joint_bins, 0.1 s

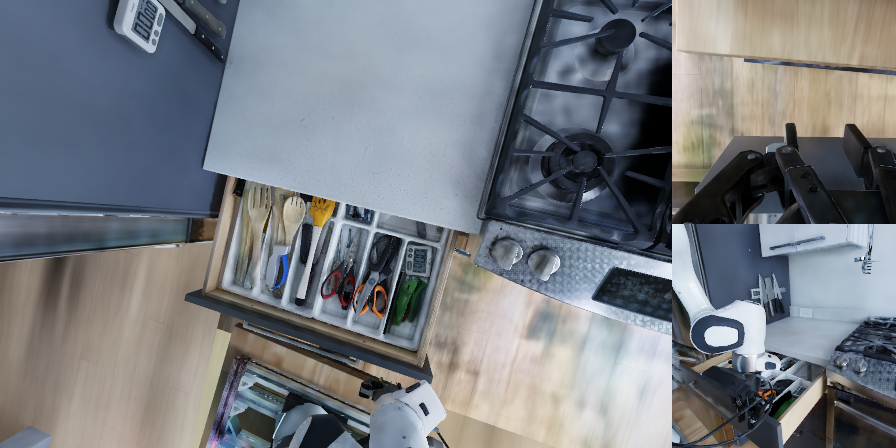R joints -27 -11 -6 -173 -15 153 -26, 207 -153 -43, -21 -1 -98, -9 100 0, 39. Camera 580 -33 663, -7 18 -98, 31 -93 -19

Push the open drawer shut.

128 129 128 128 128 129 128 111
